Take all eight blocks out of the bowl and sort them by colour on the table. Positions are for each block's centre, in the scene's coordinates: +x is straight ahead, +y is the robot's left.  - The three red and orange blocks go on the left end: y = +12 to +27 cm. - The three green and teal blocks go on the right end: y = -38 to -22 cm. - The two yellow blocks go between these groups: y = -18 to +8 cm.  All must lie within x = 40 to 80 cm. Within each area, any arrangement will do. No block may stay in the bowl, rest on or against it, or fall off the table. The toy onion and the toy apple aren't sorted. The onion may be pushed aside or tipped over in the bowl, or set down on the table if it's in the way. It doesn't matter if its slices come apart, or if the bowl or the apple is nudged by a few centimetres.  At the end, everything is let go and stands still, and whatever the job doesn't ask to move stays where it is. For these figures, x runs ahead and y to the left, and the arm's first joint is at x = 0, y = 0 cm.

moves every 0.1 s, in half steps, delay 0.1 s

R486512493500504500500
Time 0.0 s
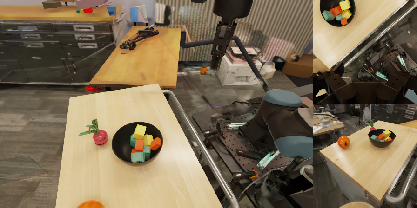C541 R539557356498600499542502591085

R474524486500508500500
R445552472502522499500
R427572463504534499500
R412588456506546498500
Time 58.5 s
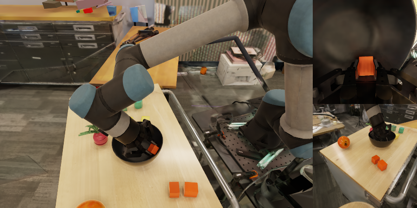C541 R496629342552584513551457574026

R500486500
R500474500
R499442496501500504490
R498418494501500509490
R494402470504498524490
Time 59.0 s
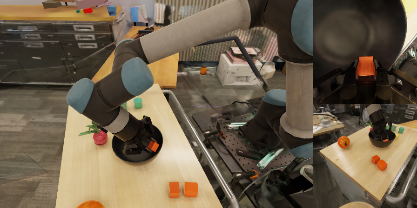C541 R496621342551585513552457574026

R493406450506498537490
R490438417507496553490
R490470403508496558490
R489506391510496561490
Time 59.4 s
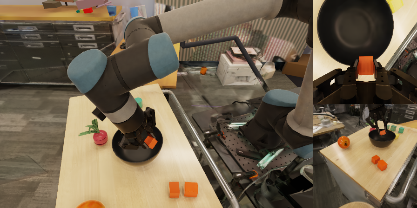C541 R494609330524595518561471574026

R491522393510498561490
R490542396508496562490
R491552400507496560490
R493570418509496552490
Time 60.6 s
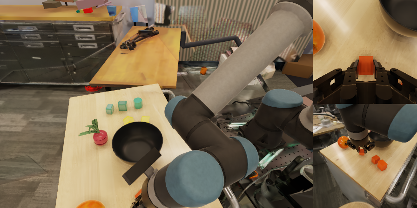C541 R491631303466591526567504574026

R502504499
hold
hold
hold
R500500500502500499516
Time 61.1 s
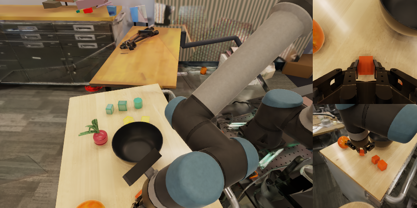C541 R491632303467591526567503574026

R502500499502500499516
R499500498500500500516
R499500498500500500509
hold
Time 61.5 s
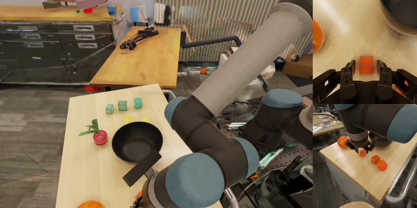C541 R491632302467591526567503574042

hold
hold
R505480497
R510462491
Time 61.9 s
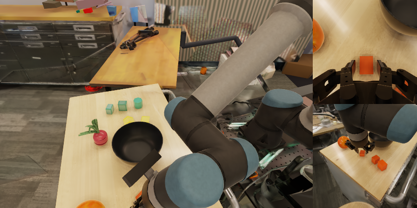C541 R491630302467591527567502574042

R519424485489500488500
R519400482479500476500
R517388486465500459500
R510396491459500450500
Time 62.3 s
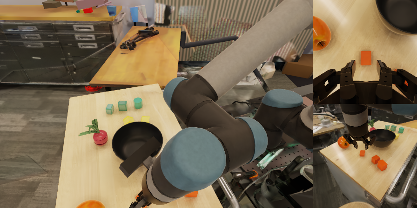C541 R495615299485598513567500574042

R504418495466500460500
R501436497479500476500
R500466500492500491500
R499482503
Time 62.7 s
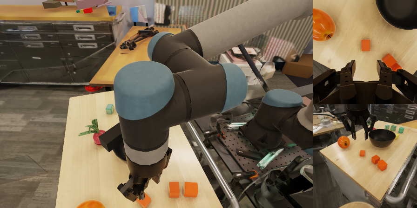C541 R495605299501600500567499574042

R498494501
R498494501
R498494501
R501496502
hold
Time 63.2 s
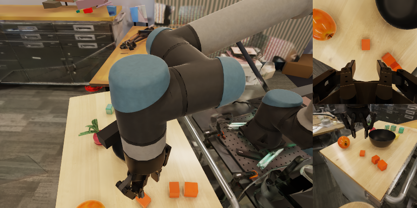C541 R495605299501600500567500574042

hold
hold
hold
hold
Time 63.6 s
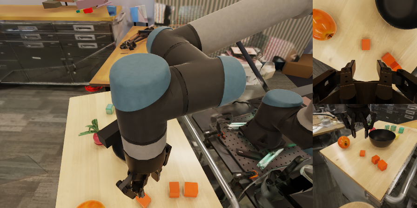C541 R495604299500600500567500574042

hold
hold
hold
hold
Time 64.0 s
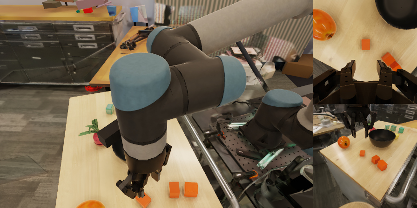C541 R495604299500600500567500574042

hold
hold
hold
hold
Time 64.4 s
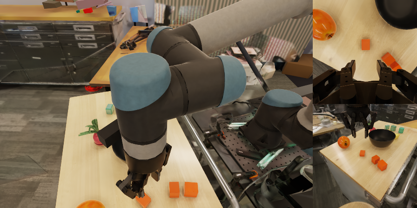C541 R495604299500600500567500574042

done
